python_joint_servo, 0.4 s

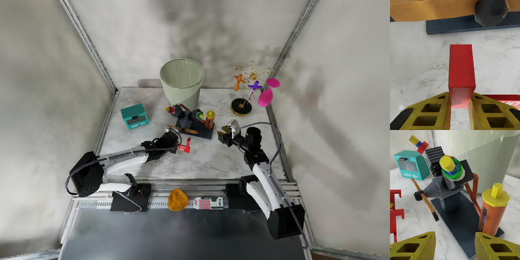R joints 10 42 25 -2 -35 -9, 261 -165 219, 68 69 -27, 70 -71 -4, 33. L joints -49 73 39 -17 -20 -25, 249 90 104, 63 -24 -74, -32 -95 3, 14. Camera -172 -11 952, 51 -2 -86, 0 -100 2
right.servo_j([0.183, 0.738, 0.444, -0.040, -0.610, -0.161])
right.gripper.move(0.033)
left.servo_j([-0.859, 1.276, 0.673, -0.298, -0.354, -0.436])
left.gripper.move(0.014)

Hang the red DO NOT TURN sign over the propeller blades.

right.servo_j([0.182, 0.711, 0.447, -0.050, -0.596, -0.189])
right.gripper.move(0.034)
left.servo_j([-0.851, 1.296, 0.693, -0.245, -0.444, -0.467])
left.gripper.move(0.000)
